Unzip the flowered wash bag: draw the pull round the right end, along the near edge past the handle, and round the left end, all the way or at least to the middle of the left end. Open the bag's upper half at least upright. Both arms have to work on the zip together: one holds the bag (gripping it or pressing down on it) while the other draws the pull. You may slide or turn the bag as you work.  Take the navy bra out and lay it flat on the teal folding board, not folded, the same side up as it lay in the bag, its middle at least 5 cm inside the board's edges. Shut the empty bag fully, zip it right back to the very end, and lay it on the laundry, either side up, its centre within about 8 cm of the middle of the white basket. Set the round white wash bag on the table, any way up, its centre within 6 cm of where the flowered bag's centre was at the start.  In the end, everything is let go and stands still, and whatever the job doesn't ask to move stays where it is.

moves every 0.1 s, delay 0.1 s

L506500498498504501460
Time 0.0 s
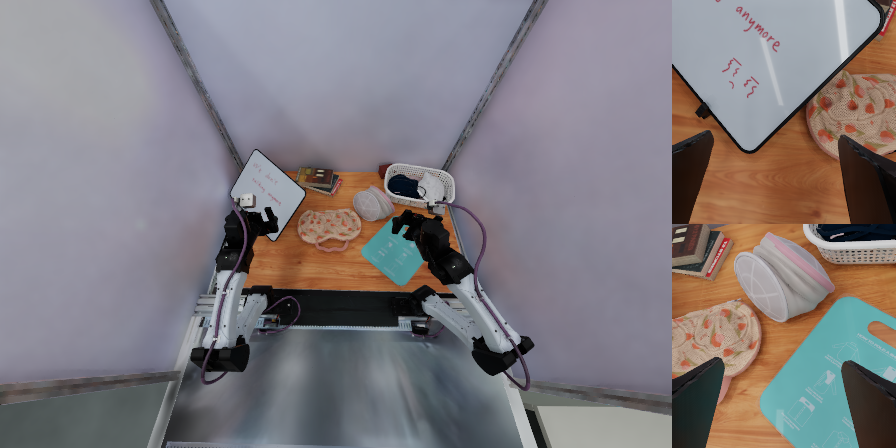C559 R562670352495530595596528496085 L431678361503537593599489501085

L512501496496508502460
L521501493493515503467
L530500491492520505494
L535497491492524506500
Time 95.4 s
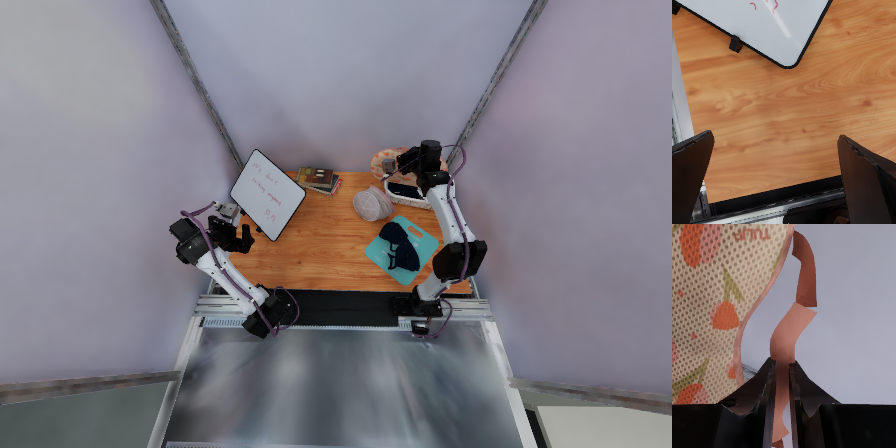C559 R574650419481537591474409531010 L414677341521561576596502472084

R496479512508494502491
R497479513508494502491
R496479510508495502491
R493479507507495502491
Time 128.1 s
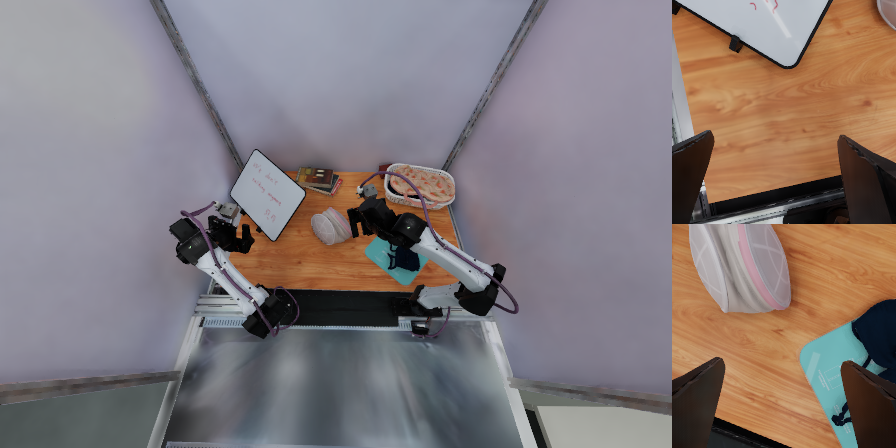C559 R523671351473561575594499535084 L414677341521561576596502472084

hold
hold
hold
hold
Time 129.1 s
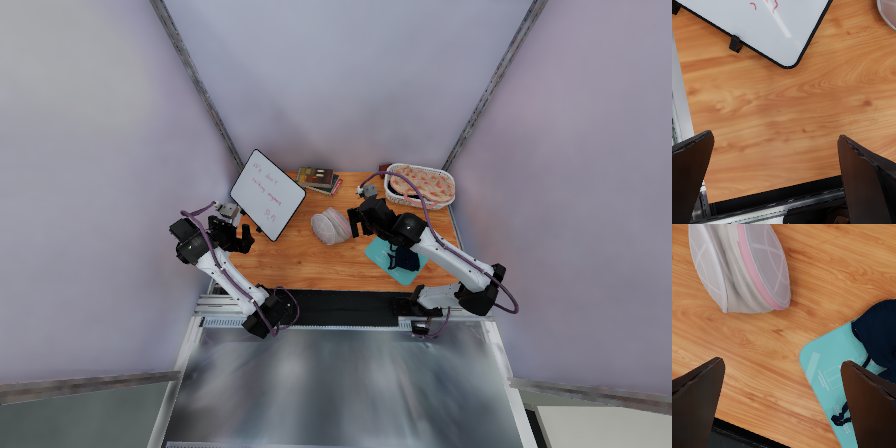C559 R523671351473561575594499535084 L414677341521561576596502472084

done
